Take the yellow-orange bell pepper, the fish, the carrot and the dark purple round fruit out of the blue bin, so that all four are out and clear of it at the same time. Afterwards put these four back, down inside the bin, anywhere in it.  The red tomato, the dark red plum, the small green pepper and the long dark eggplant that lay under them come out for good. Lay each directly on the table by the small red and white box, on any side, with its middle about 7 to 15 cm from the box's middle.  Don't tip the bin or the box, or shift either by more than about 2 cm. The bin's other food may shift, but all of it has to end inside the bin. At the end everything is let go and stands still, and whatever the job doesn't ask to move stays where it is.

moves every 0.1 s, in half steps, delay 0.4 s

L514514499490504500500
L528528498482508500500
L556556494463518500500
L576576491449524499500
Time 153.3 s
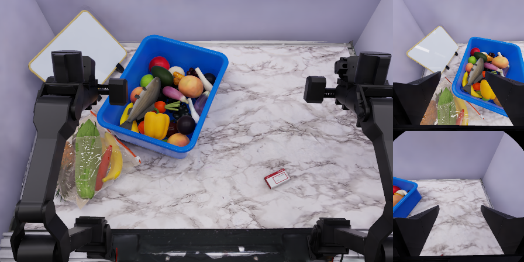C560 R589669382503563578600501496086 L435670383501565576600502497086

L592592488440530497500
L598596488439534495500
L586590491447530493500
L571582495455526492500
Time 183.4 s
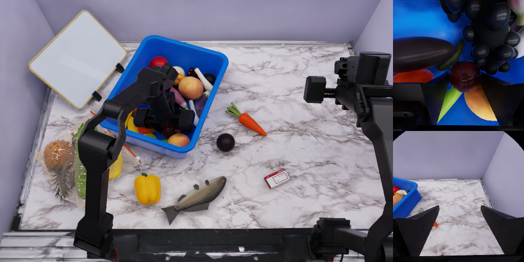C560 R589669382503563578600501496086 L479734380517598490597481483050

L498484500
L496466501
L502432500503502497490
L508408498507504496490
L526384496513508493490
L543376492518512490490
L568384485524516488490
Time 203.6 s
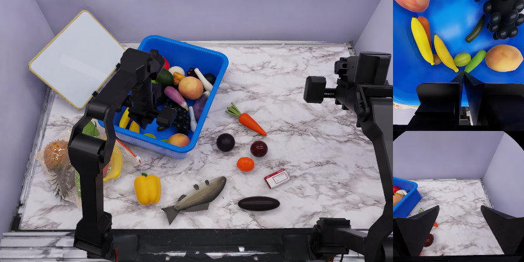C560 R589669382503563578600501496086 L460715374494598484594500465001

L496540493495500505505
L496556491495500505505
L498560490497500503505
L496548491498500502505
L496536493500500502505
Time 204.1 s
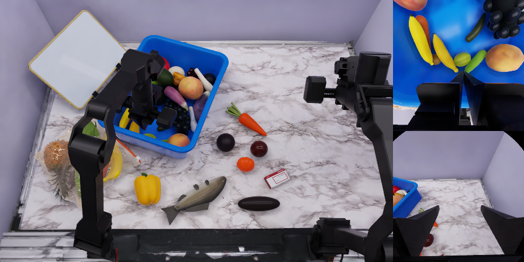C560 R589669382503563578600501496086 L460719373493598482593501464001

L500518500500500500505
L503508505498498500505
L506506517498500500505
L508504529500500500505
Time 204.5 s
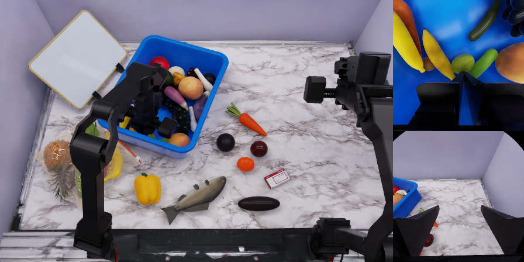C560 R589669382503563578600501496086 L460727372491598482593502464001

L512504534498500500505
L515506538498500500505
L514506534498500500505
L512506534500500500505
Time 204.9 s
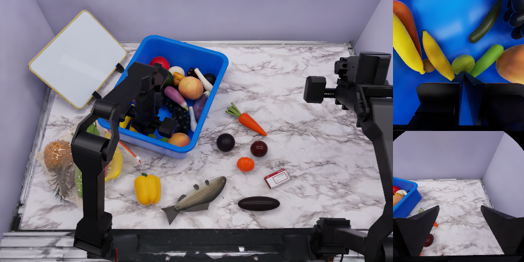C560 R589669382503563578600501496086 L461727374491598482593502464001

L509494521502500500523
L506480509504500499523
L508476500515502493540
L509476502526502488538
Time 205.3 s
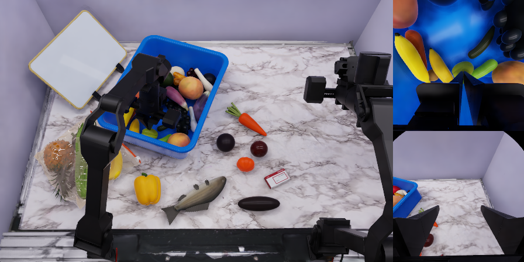C560 R589669382503563578600501496086 L463727382491598482593502464001

L504488499519502492529
L502498502507500496507
hold
hold
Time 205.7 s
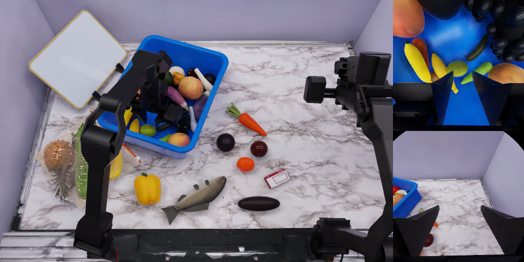C560 R589669382503563578600501496086 L465724383495600492593502464058

hold
hold
L493502504492514510495
L483502506484526520495
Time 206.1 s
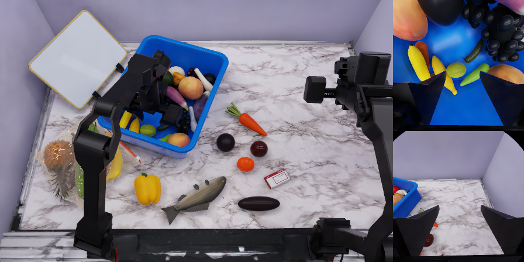C560 R589669382503563578600501496086 L465723383496600495593501464066

L482522502483528514500
L483542498484522503500
L491546496491512498500
L493538495
L497532497
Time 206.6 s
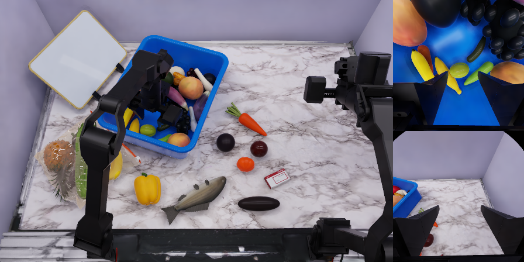C560 R589669382503563578600501496086 L462724384487598487587506451061

L498528498
L500516498500500500460
L500506500500500500460
L500502500498500500460
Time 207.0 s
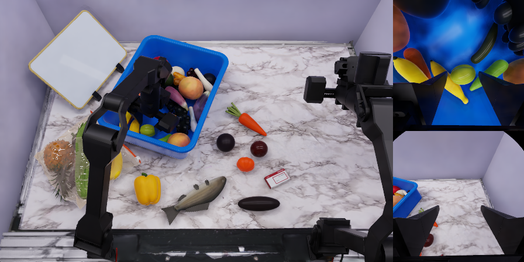C560 R589669382503563578600501496086 L461733383488598485584502446061

L500500500500500500460
L500500500500498500460
L500502500500500500460
hold
